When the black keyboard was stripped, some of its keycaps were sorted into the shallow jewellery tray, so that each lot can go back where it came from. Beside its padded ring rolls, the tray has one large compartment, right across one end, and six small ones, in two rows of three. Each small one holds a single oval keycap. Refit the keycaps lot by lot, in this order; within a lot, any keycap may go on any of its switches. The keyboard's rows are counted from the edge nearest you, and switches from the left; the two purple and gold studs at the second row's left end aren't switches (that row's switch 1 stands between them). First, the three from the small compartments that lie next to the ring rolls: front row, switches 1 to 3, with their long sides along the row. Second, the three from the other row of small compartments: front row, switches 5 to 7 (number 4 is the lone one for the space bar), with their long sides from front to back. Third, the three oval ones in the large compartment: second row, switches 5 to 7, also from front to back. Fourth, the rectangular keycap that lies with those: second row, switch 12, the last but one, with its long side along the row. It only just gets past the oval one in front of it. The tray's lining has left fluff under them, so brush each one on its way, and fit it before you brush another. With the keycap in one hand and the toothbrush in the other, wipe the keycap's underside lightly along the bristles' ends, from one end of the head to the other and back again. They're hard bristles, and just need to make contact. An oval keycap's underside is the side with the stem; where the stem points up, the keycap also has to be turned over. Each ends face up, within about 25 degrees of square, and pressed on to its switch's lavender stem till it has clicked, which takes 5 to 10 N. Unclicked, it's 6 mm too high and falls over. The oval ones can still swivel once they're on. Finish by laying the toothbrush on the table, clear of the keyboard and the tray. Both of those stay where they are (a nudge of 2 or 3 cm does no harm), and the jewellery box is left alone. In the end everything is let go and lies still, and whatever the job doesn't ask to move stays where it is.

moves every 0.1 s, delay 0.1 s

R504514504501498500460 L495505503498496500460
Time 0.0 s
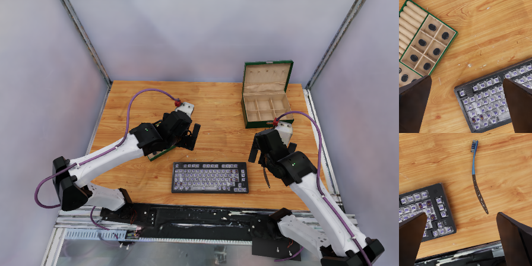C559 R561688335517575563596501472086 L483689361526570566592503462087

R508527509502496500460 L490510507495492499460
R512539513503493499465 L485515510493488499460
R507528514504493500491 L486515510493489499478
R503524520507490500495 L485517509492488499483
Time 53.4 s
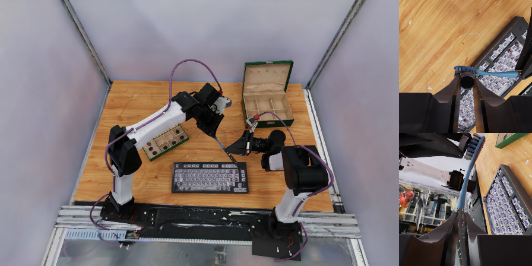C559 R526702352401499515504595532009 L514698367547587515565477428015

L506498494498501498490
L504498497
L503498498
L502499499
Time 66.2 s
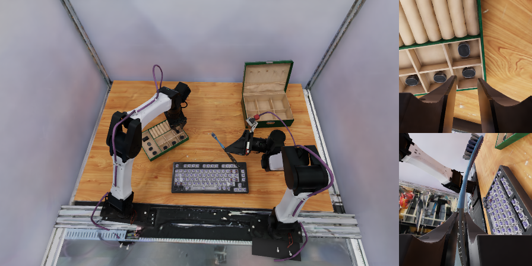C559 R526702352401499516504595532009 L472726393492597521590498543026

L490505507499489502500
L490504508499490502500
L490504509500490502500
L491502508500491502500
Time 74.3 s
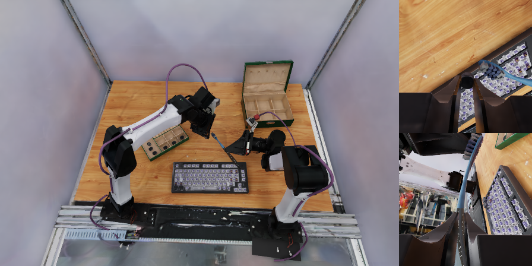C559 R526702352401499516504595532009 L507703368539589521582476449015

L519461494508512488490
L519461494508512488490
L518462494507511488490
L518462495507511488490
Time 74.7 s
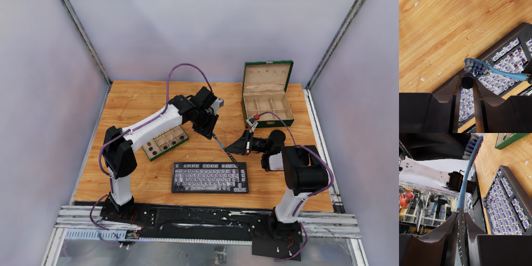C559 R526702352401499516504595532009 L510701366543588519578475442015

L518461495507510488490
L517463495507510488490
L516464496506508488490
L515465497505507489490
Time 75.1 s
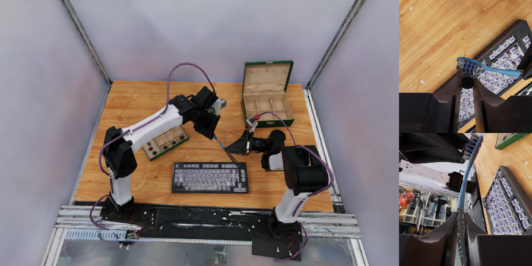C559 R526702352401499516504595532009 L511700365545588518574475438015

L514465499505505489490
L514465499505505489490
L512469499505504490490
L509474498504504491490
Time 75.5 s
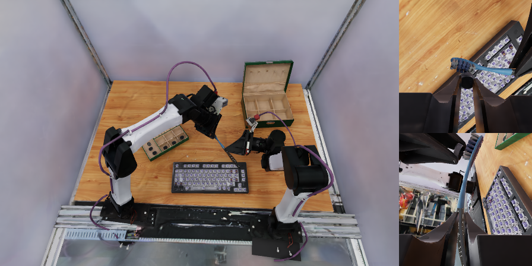C559 R526702352401499516504595532009 L513697365548586518572473436015

L506480499504502493490
L503486500503501496490
L502495501
L501502501
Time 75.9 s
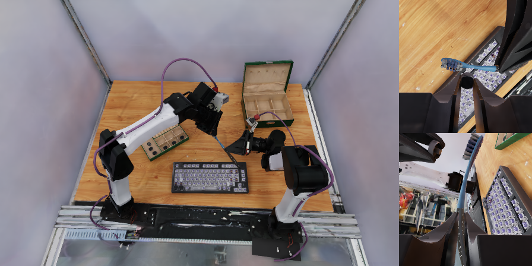C559 R526702352401499516504595532009 L515690365555581520568471432015

L499505501
L499506501
L499506501
L499506501
L499506501
L499505501
L499505501
L499505501
L499510502499504504490
L499514504499507506490
L499517504499509508490
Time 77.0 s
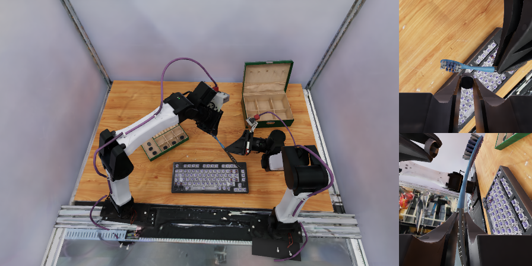C559 R526702352401499516504595532009 L516690365555581520567471431015

L498516502499509508490
L497511498498508506490
L496509497498505505490
L497508497497503503490
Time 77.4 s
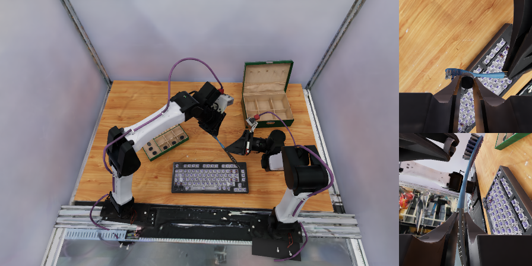C559 R526702352401499516504595532009 L516695367551584516563476426015

L498510497496502503490
L498510497496502503490
L498509497496502503490
L498505496496501502490
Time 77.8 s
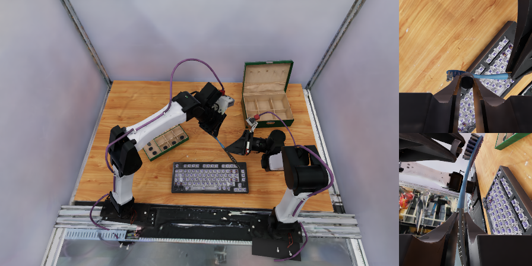C559 R526702352401499516504595532009 L516697367550585515563477426015

L498502496497501501490
L498502496497501501490
L498502496497501501490
L498502497
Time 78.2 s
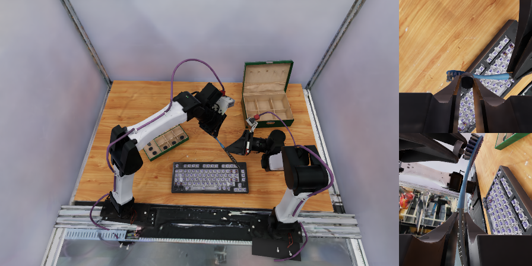C559 R526702352401499516504595532009 L516697367549586514562477425015

L499502497
L499502498
L499502499
hold
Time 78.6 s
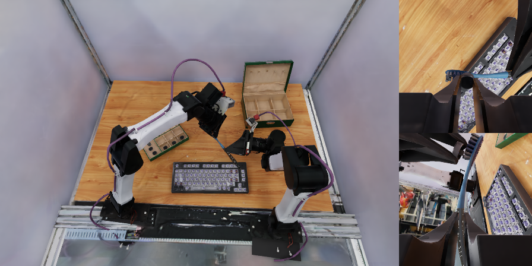C559 R526702352401499515504595532009 L516697366549586513562476425015

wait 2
L498502499
L497503499
L496504501503506501490
L495504503507511503490
L494505505510516504490
L493505507512519504490
L492505508514520505490
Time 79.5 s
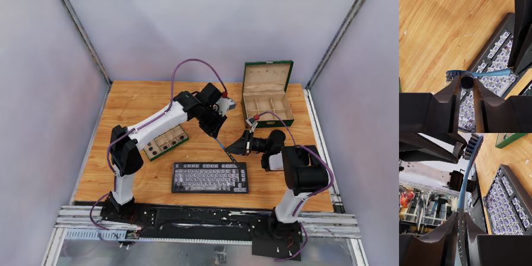C559 R526702352401499515504595532009 L516697366550586511554480418015

L493505509514521505490
L493504509515521505490
L493504509515521505490
L494504507511516504490
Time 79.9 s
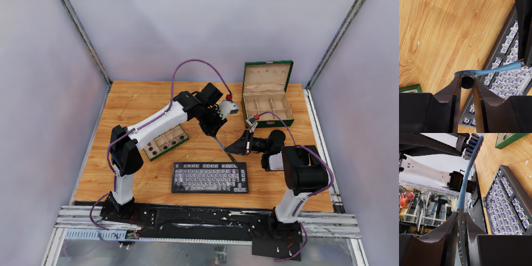C559 R526702352401499516504595532009 L515698368549586511537491407015

L495504506508510503490
L495503504505505502490
L495503503503502502490
L496503503
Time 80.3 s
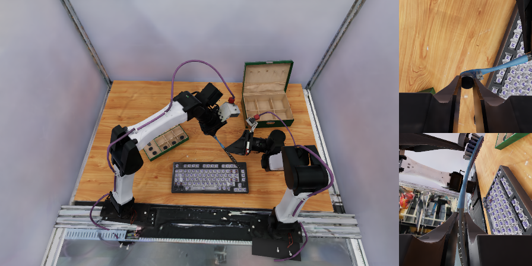C559 R526702352401499516504595532009 L514698369549586511526498403015

L496503502
L496503502
L496503502
L496502502
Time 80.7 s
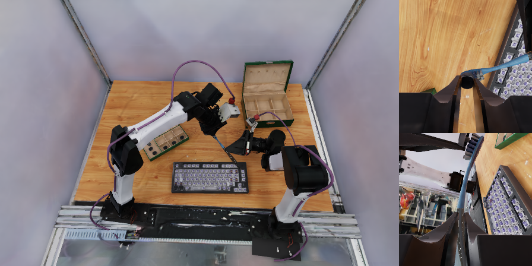C559 R526702352401499516504595531009 L514699369549586511525499403015

L496501502
L496500502
L497500501
L497499501
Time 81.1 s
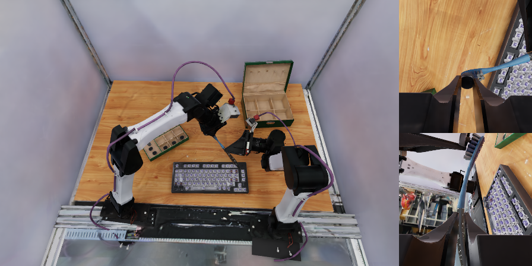C559 R526702352401499516504595530009 L514699369549586511525499403015

L498499501
L498499501
hold
hold
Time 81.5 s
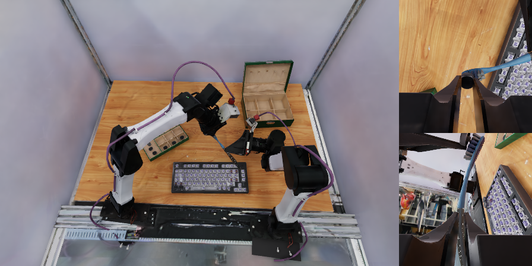C559 R526702352401499516504595531009 L514699369549586512525499403015

hold
hold
hold
L499500501502504501490
L499500503505508502490
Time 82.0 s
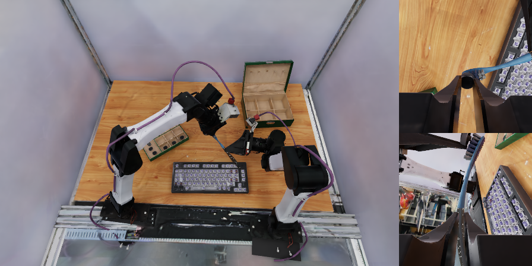C559 R526702352401499516504595532009 L513699369549587512525500403015

L499500502505508502490
L500500501503506501490
L501500501502504500490
L502500500
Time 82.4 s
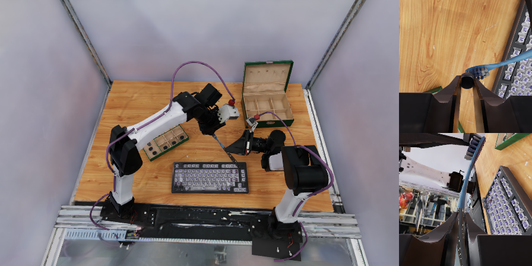C559 R526702352401499516504594533009 L512699370547587513520503402015

L503499500
L503499499
L503499499
L503499500
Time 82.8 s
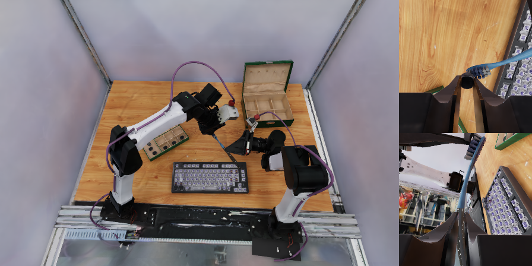C559 R526702352401499516504594533009 L512699370547587513519504402015

L503499500
L503499500
L503499500
L503499500
L503499500
L503499498496494498490
L504500495493488497490
L504500494489482496490
L505499492487478495490
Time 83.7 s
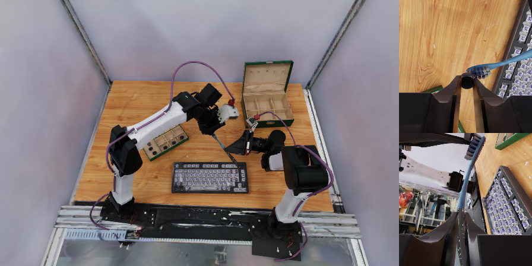C559 R526702352401499516504594533009 L512699370547587513522503403015

L506499491485477495490
L507499490485476494490
L508499489484476494490
L509498489484476494490
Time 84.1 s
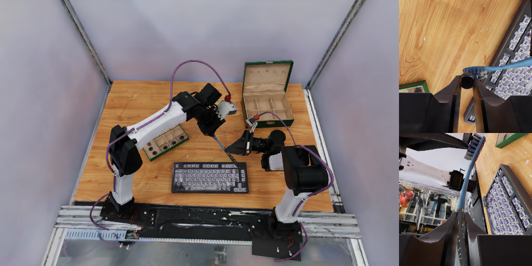C559 R526702352401499515504595532009 L512699369547587514541492409015

L510498489484476494490
L511497489484476493490
L510498490487482494490
L509498492491488495490
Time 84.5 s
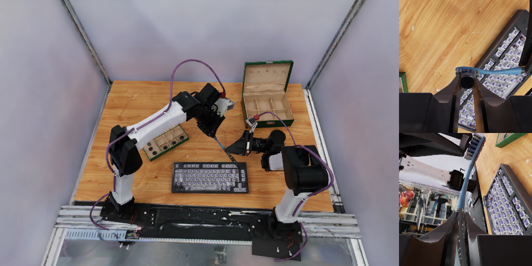C559 R526702352401499515504595532009 L513699367547587514559481422015

L508498493494493496490
L507498494495496497490
L507498495496498497490
L507498495497499497490
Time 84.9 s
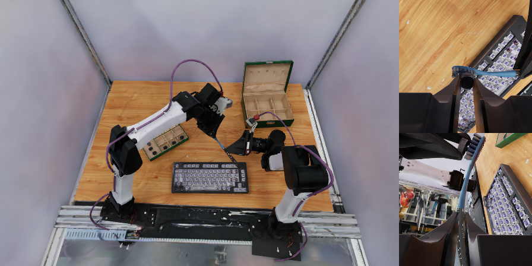C559 R526702352401499515504595532009 L514699366547587514565477427015

L507498495497500497490
L506499496498500498490
L505499497
L504499499
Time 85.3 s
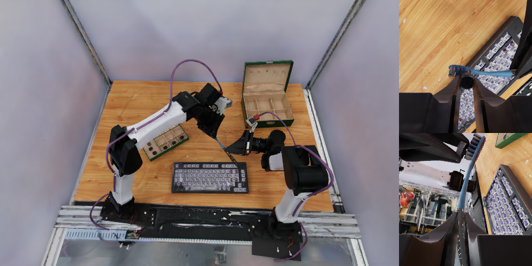C559 R526702352401499515504595532009 L514698366547587513566475429015

L503499500
L503499500
L502499500
L502499500
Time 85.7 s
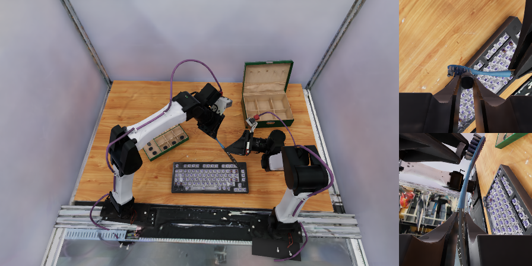C559 R526702352401499515504595532009 L515698366548587512566474429015

hold
hold
hold
hold
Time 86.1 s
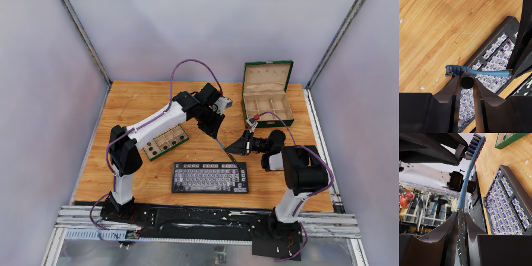C559 R526702352401499516504595532009 L515698365549587512565473429015

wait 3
L500500501499498500490
L501500500498496499490
L500486496497491496490
L499473492496486492490
L492481481499494495490
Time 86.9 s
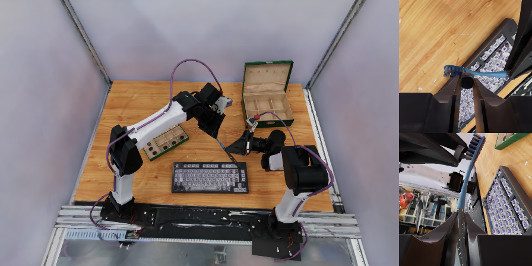C559 R526702352401499516504595532009 L516698365549586512568471432015

L483490471504504498490
L480495471506508500490
L478501471509513502490
L478506474511516502490
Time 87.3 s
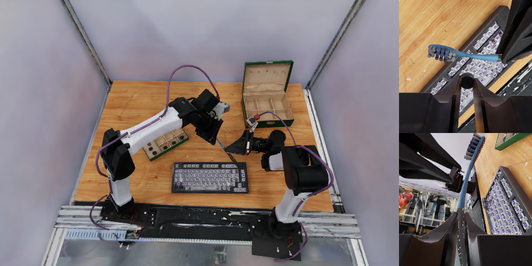C559 R526702352401499516504594533009 L513698357550586510567469432015

L478508480511515503490
L476509478512517504490
L477509479514518503490
L478508482513516503490
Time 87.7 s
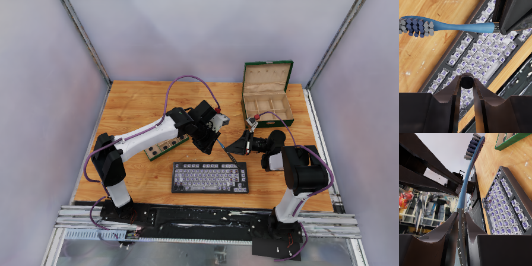C559 R526702352401499516504594533009 L508703348548588506556475421015

L476509479513517504490
L476510480514518504490
L477510484513515504490
L475512481513517505490
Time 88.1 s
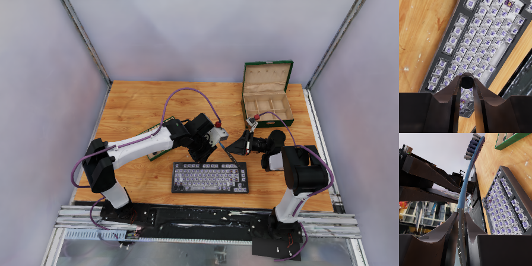C559 R526702352401499516504595532009 L503708340545589504542483411015

L475513481514518504490
L477512484512515504490
L475514481512516505490
L476514482513517504490
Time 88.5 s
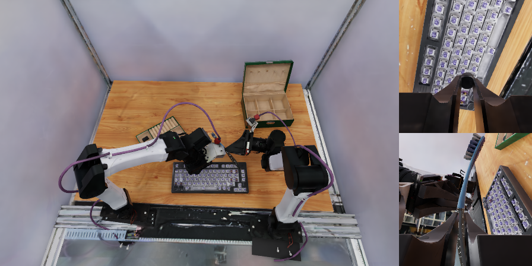C559 R526702352401499516504595532009 L497714331541591503527491404015

L477514484512515504490
L477514485511514505490
L481511491511511504490
L481512493510510504490
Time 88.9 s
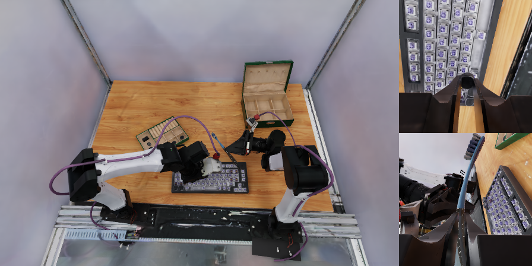C559 R526702352401499516504595532009 L493719324538592503512499401015

L481512493509509504490
L484508497508507503490
L487507501506505503490
L488507503505503504490
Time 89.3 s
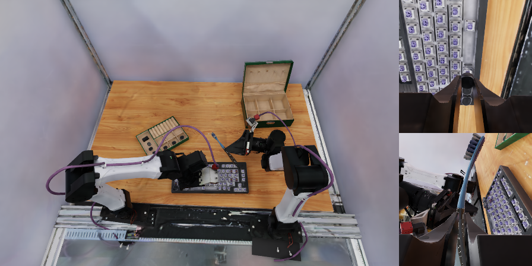C559 R526702352401499516504595532009 L490723320535594504502503400015

L489508504504501504490
L487511503503501505490
L487513503503501507490
L486515502502501507490
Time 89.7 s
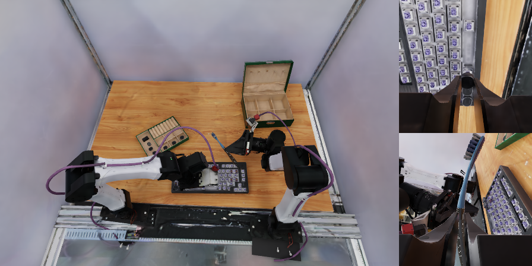C559 R526702352401499516504595532009 L490723320534594504501504400015

L487513503503501507490
L487508503503501505490
L488506503503501504490
L488505503503501504490
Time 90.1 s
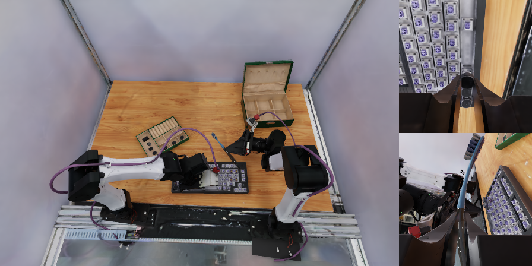C559 R526702352401499516504595532009 L489725320532595503500504400015

L488505503503501504490
L488505503503501504490
L489505503502500503490
L492502502
L495500501
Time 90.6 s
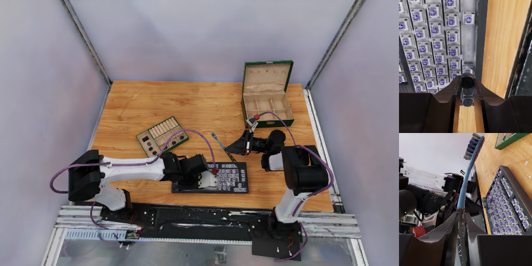C559 R526702352401499516504595532009 L487727320529596505499505400015

L498497501
L499497501
L499497500
L499498500
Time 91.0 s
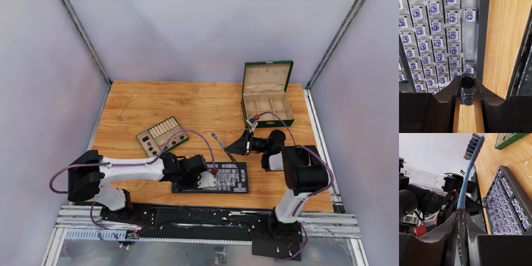C559 R526702352401499516504595532009 L486727321529596505499506400015

hold
hold
hold
hold
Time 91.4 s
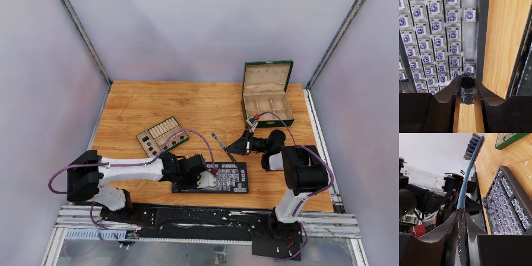C559 R526702352401499516504595532009 L486727321529596506499506400015

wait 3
L499507499499500503490
L497513500498500506490
L497516500499500505490
L498518500499500504490
